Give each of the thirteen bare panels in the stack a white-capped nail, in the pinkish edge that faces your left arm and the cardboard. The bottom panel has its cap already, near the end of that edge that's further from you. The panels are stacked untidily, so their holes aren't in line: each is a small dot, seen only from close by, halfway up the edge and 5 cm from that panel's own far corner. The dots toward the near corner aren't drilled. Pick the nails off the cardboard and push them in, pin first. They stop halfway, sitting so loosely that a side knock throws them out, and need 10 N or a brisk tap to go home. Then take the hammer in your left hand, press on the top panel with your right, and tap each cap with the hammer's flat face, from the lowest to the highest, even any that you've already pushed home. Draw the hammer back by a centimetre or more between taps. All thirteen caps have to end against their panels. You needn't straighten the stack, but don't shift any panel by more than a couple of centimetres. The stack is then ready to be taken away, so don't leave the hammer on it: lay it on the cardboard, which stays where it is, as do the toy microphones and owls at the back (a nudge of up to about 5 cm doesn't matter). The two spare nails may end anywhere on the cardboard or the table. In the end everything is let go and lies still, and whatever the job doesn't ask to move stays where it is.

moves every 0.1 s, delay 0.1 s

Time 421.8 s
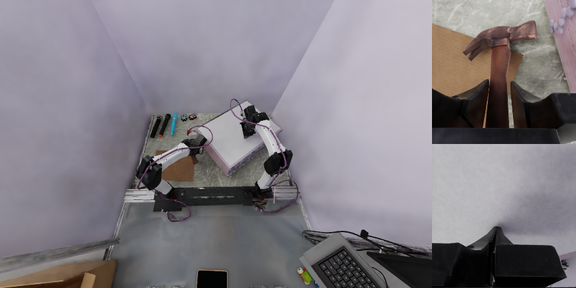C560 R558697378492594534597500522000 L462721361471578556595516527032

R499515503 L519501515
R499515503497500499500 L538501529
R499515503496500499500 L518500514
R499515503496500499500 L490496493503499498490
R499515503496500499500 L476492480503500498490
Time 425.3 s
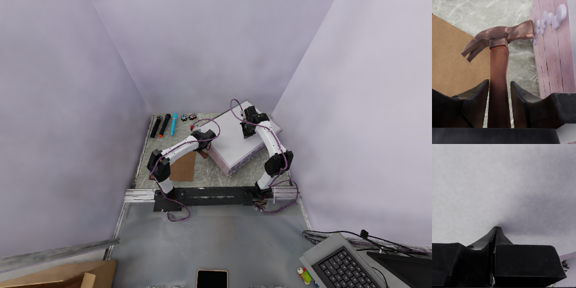C560 R558697378492593535597500522000 L471712364463577552589514543032

R499515503496500499500 L480482480504500499490
R498515503496500499500 L510486506
R499515503496500499500 L535497527
R499515503496500499500 L516500512
R499515503496500499500 L487499489
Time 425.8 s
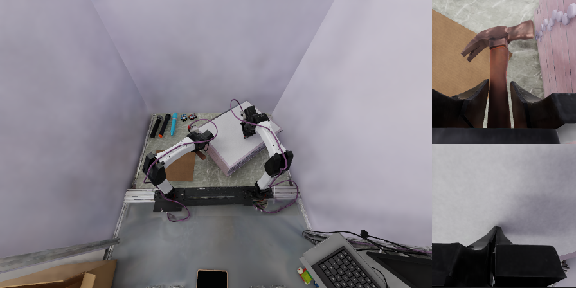C560 R558697378492593535597500522000 L472708364463576553589514543032

R499515503496500499500 L474492477
R499515503496500499500 L477483479
R499515503496500499500 L491481490
R499515503496500499500 L498491497
R499515503496500499500 L498495498
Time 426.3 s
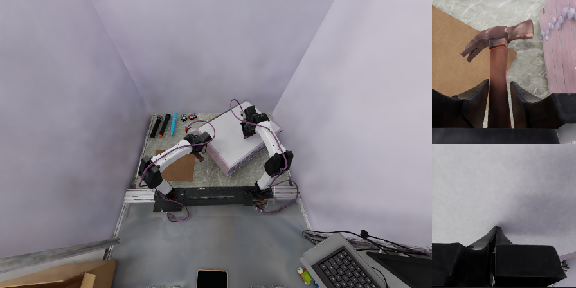C560 R558697378492593535597500522000 L466706358464575555590511543032

R499515503496500499500 L498496498
R498515503496500499500 L498495498
R499515503496500499500 L498495498
R499515503496500499500 L498496498
R499515503496500499500 L499496498
R499515503496500499500 L499495499
R499515503496500499500 L500495500
R499515503496500499500 L500495500
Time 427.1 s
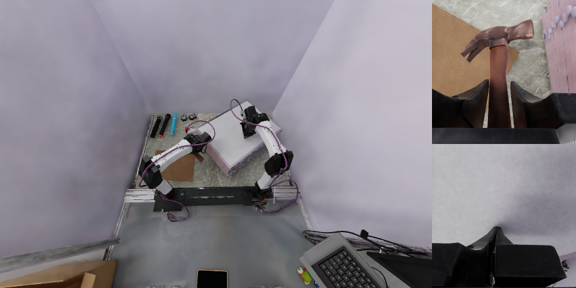C560 R558697378492593535597500522000 L465706357463576554589512543032

R499515503496500499500 L501496501
R499515503496500499500 L501497501
R499515503496500499500
R499515503496500499500
R499515503496500499500
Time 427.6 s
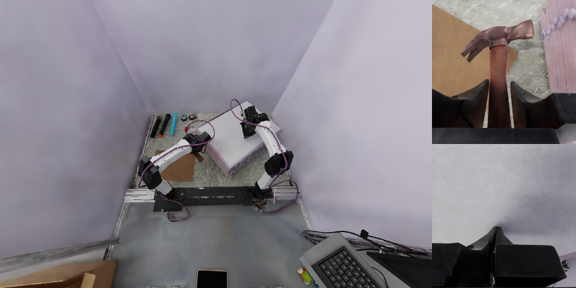C560 R558697378492593535597500522000 L466705358464575555590511543032

R499515503496500499500
R499515503496500499500 L500499504501502501490
R499515502496500499500 L501496507502505501490
R499515502496500499500 L501497506502504501490
R499515502496500499500 L503497506502503500490
R500515502496500499500 L521498520
R500515502496500499500 L540499534
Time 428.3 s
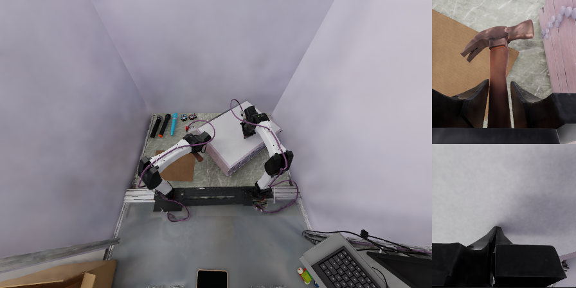C560 R558697378492593535597500522000 L466704358465575556591513539032

R500515502496500499500 L524495513503500500490
R499515502496500499500 L496497484503499501490
R499515502496500499500 L485500472
R499515502496500499500 L485498478503499499490
R499515502496500499500 L510499507502498500490
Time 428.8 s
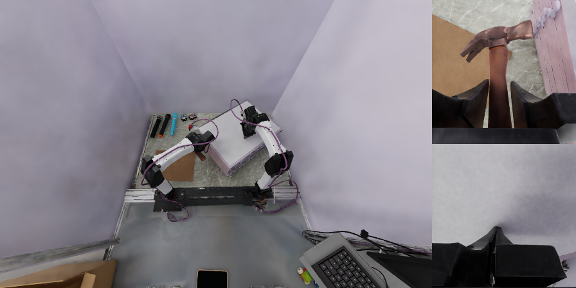C560 R558697378492593535597500522000 L469699357468574559592511537032

R499515502496500499500 L535509528501497502490
R499515502496500499500 L515507515500497502490
R499515502496500499500 L485501494503497501490
R499515502496500499500 L474498483504498499490
R500515502496500499500 L479497486504498498490
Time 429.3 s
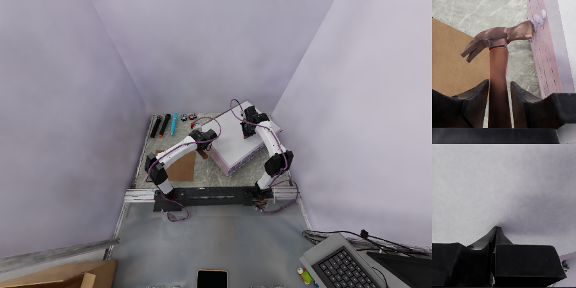C560 R558697378492593535597500522000 L469699358465573559591513538032

R500515502496500499500 L511499510
R500515502496500499500 L537509531
R499515502496500499500 L516507517500499503490
R499515502496500499500 L485501497503498502490
R499515502496500499500 L474498485504499499490
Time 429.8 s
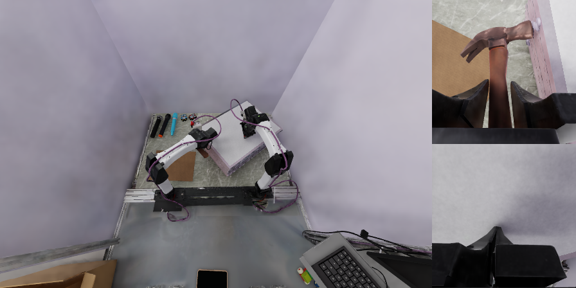C560 R558697378492593535597500522000 L472698362464572560591514539032

R499515502496500499500 L477494487504499499490
R499515502496500499500 L509497511
R499515502496500499500 L535508531
R500515502496500499500 L519507513500499504490
R499515502496500499500 L492501488502498503490
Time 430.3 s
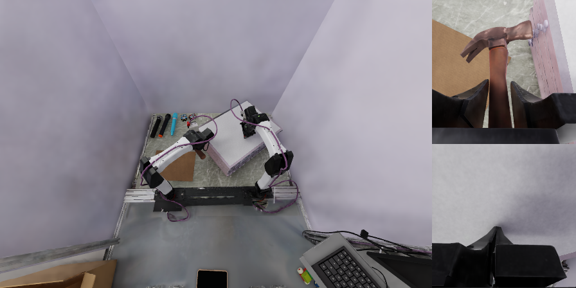C560 R558697378492593535597500522000 L472694363464570561591513539032

R499515502496500499500 L480498477503498500490
R499515502496500499500 L482495481504498500490
R500515502496500499500 L509498508503498501490
R500515502496500499500 L534508529501498503490
R499515502496500499500 L519507511500498503490
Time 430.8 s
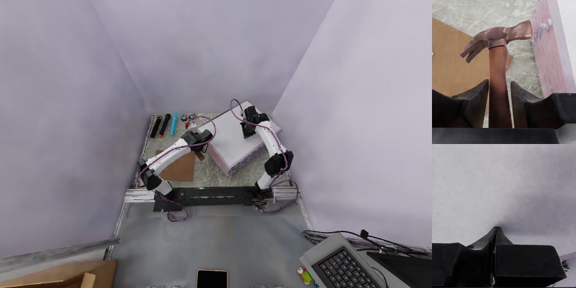C560 R558697378492593535597500522000 L470690359465569563591511539032

R499515502496500499500 L493501486503498502490
R499515502496500499500 L481498475504498500490
R499515502496500499500 L482495480504498499490
R500515502496500499500 L509498508503497500490
R499515502496500499500 L534507530501497503490
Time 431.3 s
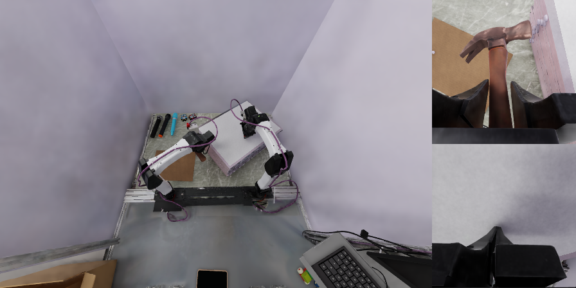C560 R558697378492593535597500522000 L470688355466568565592509539032

R499515502496500499500 L514506516501498504490
R499515502496500499500 L485501494503498503490
R499515502496500499500 L473499483504498500490
R499515502496500499500 L478495486504498500490
R500515502496500499500 L509497510503498501490
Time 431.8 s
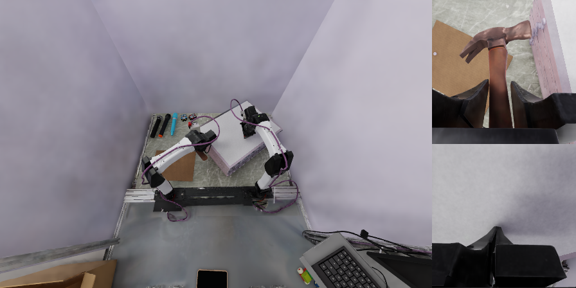C560 R558697378492593535597500522000 L469686355464567565591510540032

R500515502496500499500 L536508531501498503490
R500515502496500499500 L517512516500498503490
R499515502496500499500 L488512493
R499515501496500499500 L473505480
R499515501496500498500 L476493482503499499490
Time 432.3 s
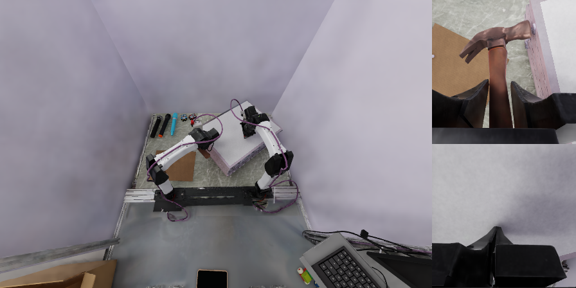C560 R558697378492593535597500522000 L470688357462566564591514540032

R500515501496500499500 L489491493
R500515501496500499500 L497502499
R500515502496500499500 L500508501499499503490
R499515501495500499500 L500508501499499503490
R499515501495500499500 L500508501499499503490
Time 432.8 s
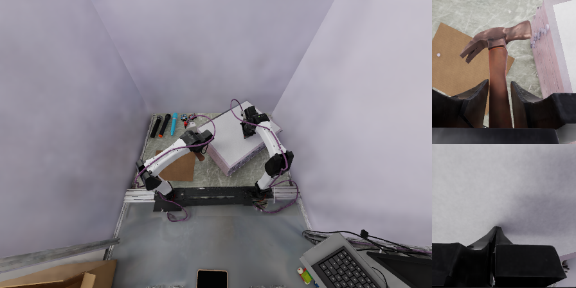C560 R558697378492593536597500522000 L467684355464566566591509540032

R500515501495500499500 L500508501499499503490
R499515501495500498500 L500508501499499503490
R499515501495500498500 L500508501499499503490
R499515501495500498500 L499507501499499503490
R500515502495500499500 L499505500
R500515502495500499500 L498503500
R500515502495500499500 L498501500
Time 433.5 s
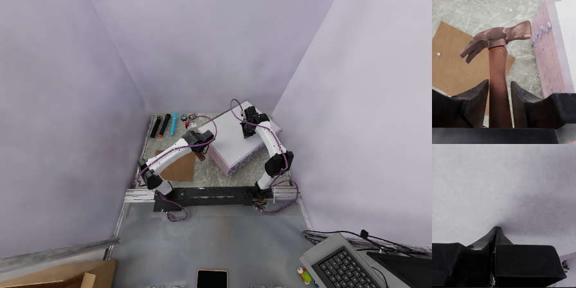C560 R558697378492593536597500522000 L468686355462566565591511541032

R499515501495500499500
R499515501495500499500
R499515501495500499500
R500515501495500498500
R500510500495500498500 L493500499503499498490
R500505499494500498500 L487500497507499496490
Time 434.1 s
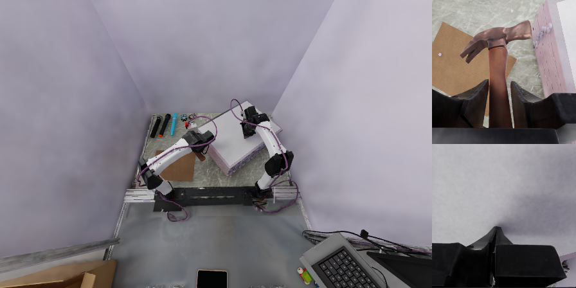C560 R558697378492593536597500522000 L467686355461565565590512541032

R500493499494500498500 L469514496510495497490
R501481499494499499500 L454521496514492496490
R507469492496498499500 L443532500517489499490
R514457480497497499500 L439540505517487502490
R528453461497497499500 L441544509517487504490
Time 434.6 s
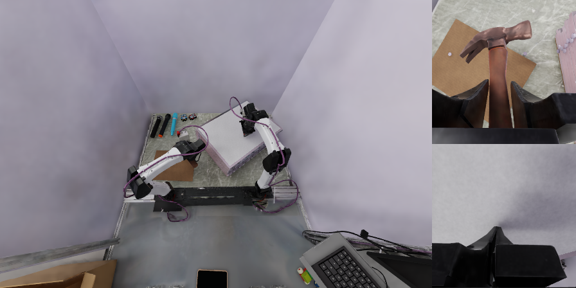C560 R558692380493594534597499524000 L448701349452558566585513551032

R540453448497499500500 L445545512516487505490
R540459446497500500500 L448540513516488505490
R533462451499501501500 L452534514515489505490
R517474464 L457530511513490506490
R506486476497499501500 L460528507511491506490
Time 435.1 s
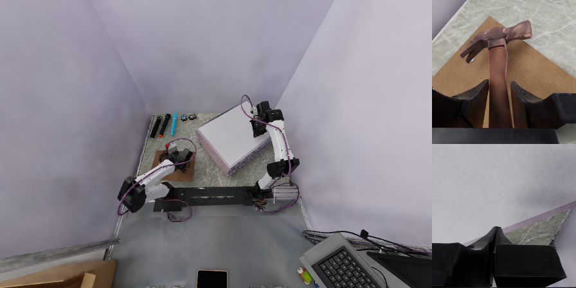C560 R571680368494594535598498522000 L424724346435548559573519565032

R502491484497499501500 L474523508509494504490
R500492487 L485518509508496502490
R500492488 L497511515510499500490
R500491488 L503511518510500498490
R500491489 L503516513507500498490
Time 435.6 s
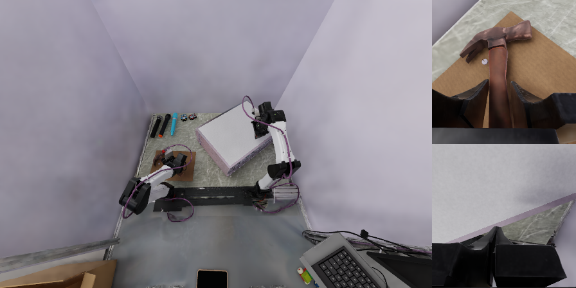C560 R571680366494594532597499522000 L415733344428540556567522571032

R501492492 L504521509503501497490
R501495495 L504524504499502496490
R501497497 L504525499496503495490
R501498499 L506522499495503494490
R500498501 L507519500496504492490
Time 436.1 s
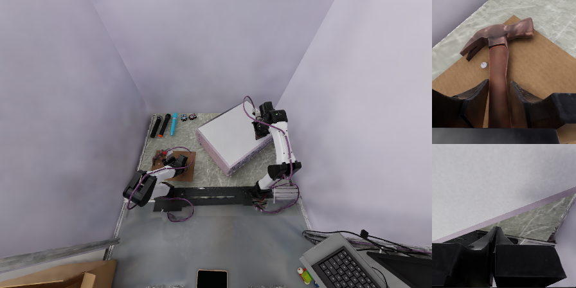C560 R571678364493595531597500523000 L413736345424534555564524573032

R500499502 L508517501496504492490
R500500502 L508517501496504491490
L508517501496504491490
L508517501496504491490
L508516501496504491490
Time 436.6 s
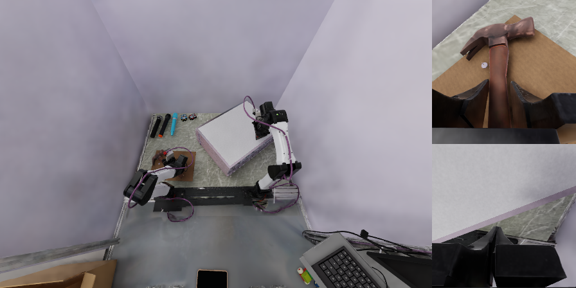C560 R571678364493595532597500523000 L413737345424534555564525573032

L509516500496504491490
L510516500496504491490
L510515500496504492490
L510514500496504492490
L510513500496504492490
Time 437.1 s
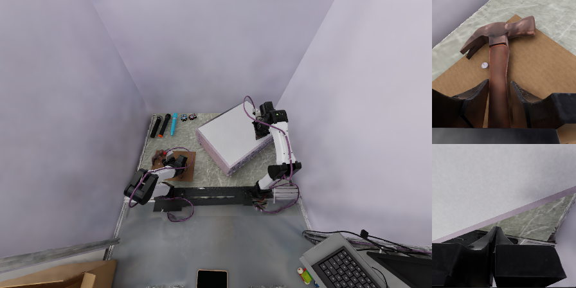C560 R571678364493595532597500523000 L412738345423534555563525573032

L510512501497504492490
L509510501497504492490
L509509502498504493490
L509508502498504494490
L509508502498504494490
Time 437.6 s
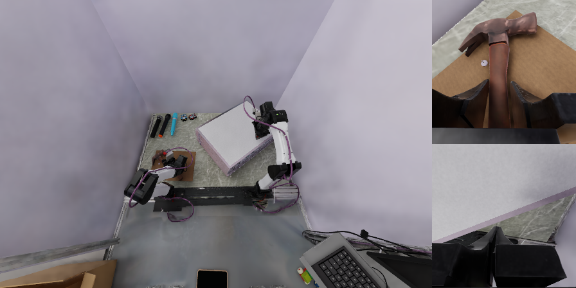C560 R571678365493594533597500523000 L413739344424536554564525573032

L509508502498504494490
L509508502498504494490
L509508502498504494490
L509508502498503494490
L509508502498504494490
L509508502498504494490
L509508502498504494490
L509508502498504494524
L509508502498504494524
L509508502498504494523
L507504502498503496500
L507505502497504497500
L506504501497504498500
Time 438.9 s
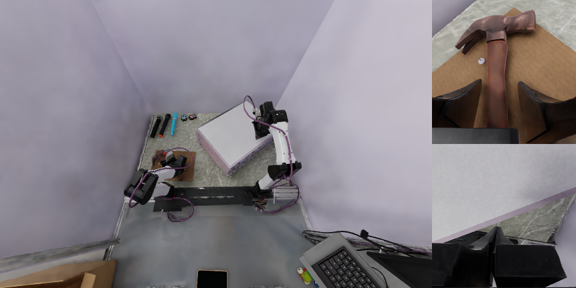C560 R571678365493594533597500523000 L413739345425538555564521573053

L506504501496504498500
L505499500495504498500
L505493498494504499500
L505479498494504499500
L503465499494504502500
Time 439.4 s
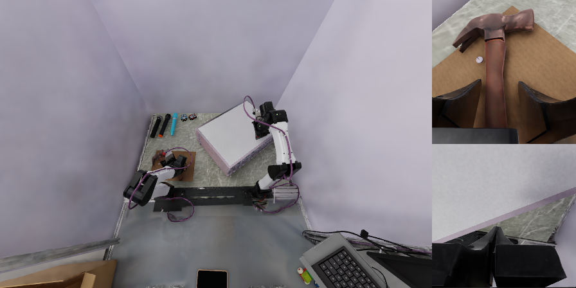C560 R571678365493594532597500523000 L415740345429542556567518572054

L500451499495502504500
L496440501498501507500
L494437500498500509500
L492438497498499510500
L491447496498499510500
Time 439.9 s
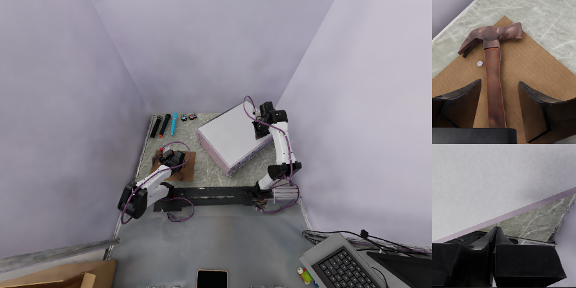C560 R571678365493594532597500523000 L417725346432547557570516570054

L491455497499499510500
L490466496499499509500
L491473497500499509500
L492476499501499509500
L493477501502499508500
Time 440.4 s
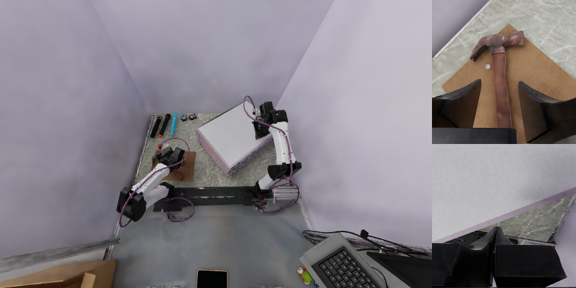C560 R571678365493594532597500523000 L417719345432548555570519569054

L494476503503499508500
L493476503504499508500
L494477504504499508500
L492483501503498508500
L493488500502498507500
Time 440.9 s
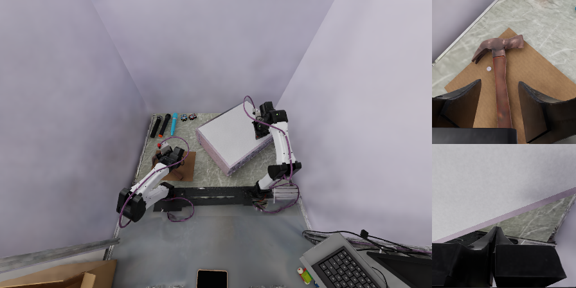C560 R571678365493594532597500523000 L416715345431546556569519570054

L494493499501499506500
L496496499501499504500
L498498499
hold
hold
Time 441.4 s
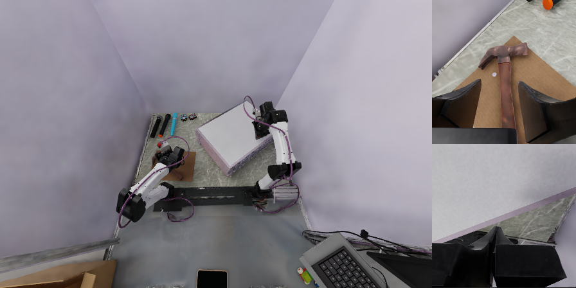C560 R571678365493594532597500523000 L415713345428541556567522571054

L500502500
L500502500
L500502500
L500503500
L501503500
L501503500
L501503500
R500500500500500500540 L500503500
R500500500500500500540 L501503500
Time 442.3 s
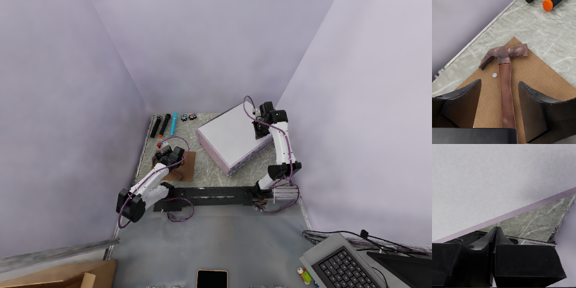C560 R571678365493594532597500523005 L415713345428541556567522571054

R500500500500500500540 L501503500
R500500500500500500540 L501503500
R500500500500500500540 L501503500
R500500500500500500532 L501502500
R500500500500500500510
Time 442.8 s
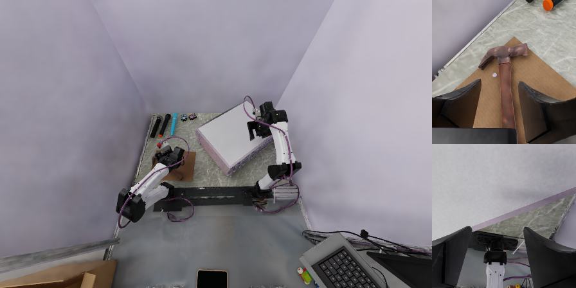C560 R571678365493594532597500523081 L415713345428541556567522571054

R500500500500500500505
hold
hold
hold
hold
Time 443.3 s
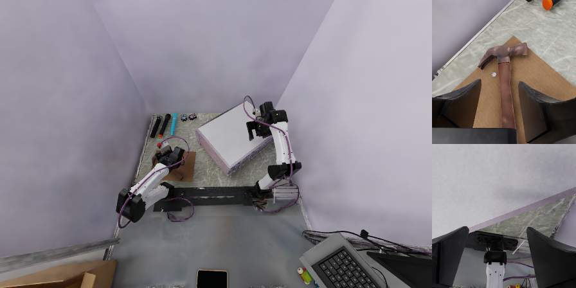C560 R571678365493594532597500523085 L415713345428541556568522570054

hold
hold
hold
hold
hold
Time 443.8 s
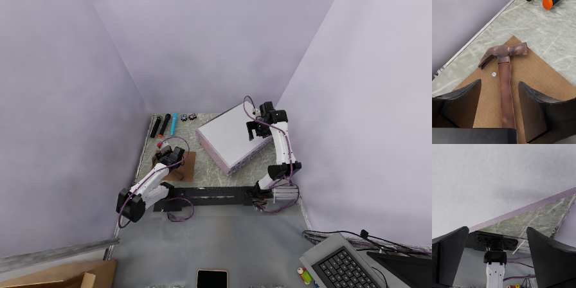C560 R571678365493594532597500523085 L415713345428541556568522570054

hold
hold
hold
hold
hold
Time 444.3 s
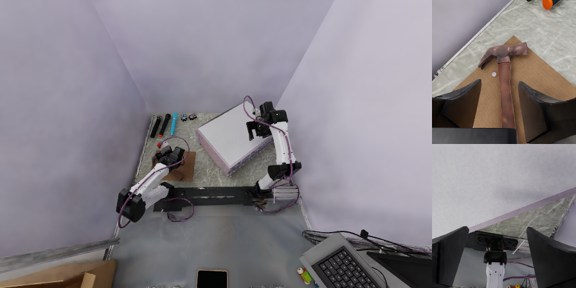C560 R571678365493594532597500523085 L415713345428541556568522570054

done
